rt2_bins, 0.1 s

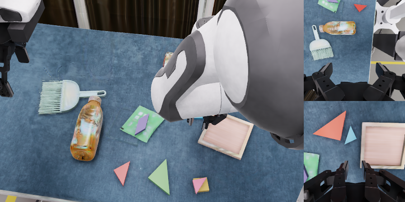R 431 -115 63, 3 -1 -100, -26 -97 0, 28. L 321 254 296, -4 -2 -100, -100 -5 4, 85. Camera -90 -79 820, 60 10 -80, 16 -99 0

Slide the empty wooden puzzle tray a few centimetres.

0 131 124 125 128 128 125 171 128 128 128 128 128 128 0
